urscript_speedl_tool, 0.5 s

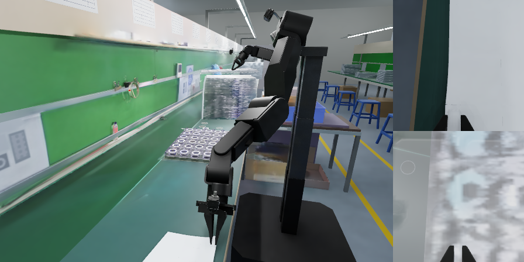R 274 91 1794, -59 81 3, 3 -2 100, 5. L 45 446 480, -11 82 -56, -98 1 20, 8. Camera 472, 0 31 95, 100 0 0

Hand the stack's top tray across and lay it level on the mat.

speedl(in_tool([0.027, -0.106, 0.018, 0.04, -0.01, -0.05]), a=5) # right
rq_move(255) # right
speedl(in_tool([0.001, -0.007, 0.008, 0.03, 0.01, -0.04]), a=5) # left
rq_move(169) # left
